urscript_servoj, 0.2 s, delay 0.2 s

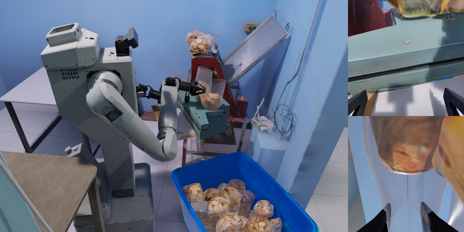R joints -37 -6 65 109 131 22 97, 543 110 202, 96 -25 -15, 26 96 5, 36. L joints -41 4 6 -147 5 39 2, 364 246 71, 92 -2 -38, -3 -100 -2, 89. Camera 163 -1223 952, 12 82 -56, 99 -15 0
servoj([-0.6434, -0.1061, 1.1392, 1.9108, 2.2896, 0.3804, 1.6942]) # right
rq_move(154) # right
servoj([-0.7207, 0.0657, 0.1043, -2.5718, 0.0861, 0.6769, 0.0329]) # left
rq_move(2) # left

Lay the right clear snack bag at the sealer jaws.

servoj([-0.6428, -0.1035, 1.1382, 1.9099, 2.2821, 0.3833, 1.6981]) # right
rq_move(242) # right
